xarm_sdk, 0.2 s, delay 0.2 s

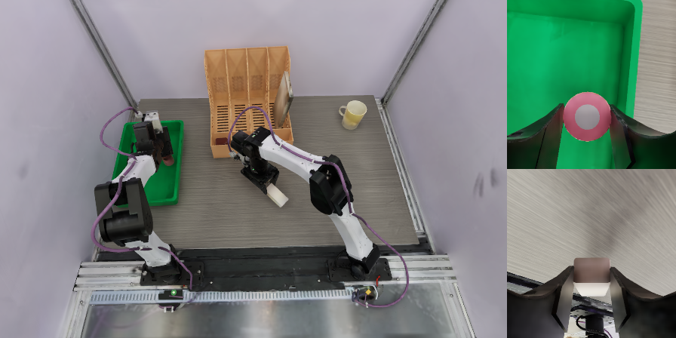R 279 -16 76, 1 -6 -100, 71 -71 5, 38. L 440 376 112, 79 13 -60, 16 -99 0, 44. Camera -168 37 972, 50 0 -86, -2 -100 -1
right.set_servo_cartesian([279.3, -16.2, 75.7, 177.4, 2.2, 44.9])
right.set_gripper_position(359)
left.set_servo_cartesian([439.8, 376.4, 111.6, -179.8, -53.4, 8.9])
left.set_gripper_position(417)

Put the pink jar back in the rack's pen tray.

right.set_servo_cartesian([320.0, -6.0, 140.7, 173.7, -15.4, 41.9])
right.set_gripper_position(0)
left.set_gripper_position(0)
